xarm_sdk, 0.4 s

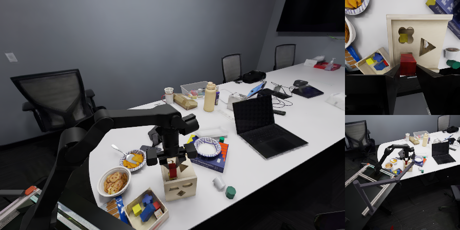R 357 -248 190, 0 1 -100, 58 -82 -1, 26. Camera 32 -416 667, 76 37 -54, 41 -91 -4
arm.set_servo_cartesian([356.9, -247.7, 190.1, -179.6, 0.0, 35.2])
arm.set_gripper_position(261)

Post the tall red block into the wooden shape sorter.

arm.set_servo_cartesian([357.0, -248.2, 155.8, -180.0, -0.2, 35.0])
arm.set_gripper_position(221)
